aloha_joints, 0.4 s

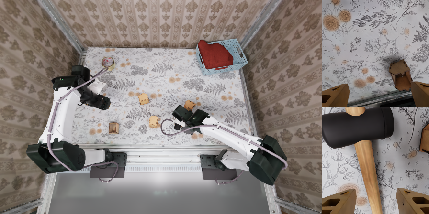R joints 50 85 53 -55 13 -19, 193 -142 77, 20 -12 -97, 90 -36 23, 41. L joints 6 86 77 -76 2 22, 271 333 173, 7 -3 -100, -26 -97 1, 66. Camera 23 21 850, 33 0 -94, 2 -100 1
[0.104, 1.506, 1.349, -1.335, 0.034, 0.382, 0.71, 0.865, 1.490, 0.930, -0.961, 0.236, -0.338, 0.44]

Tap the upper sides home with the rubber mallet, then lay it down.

[0.104, 1.506, 1.349, -1.335, 0.034, 0.382, 0.72, 0.895, 1.447, 0.854, -0.859, 0.283, -0.434, 0.42]
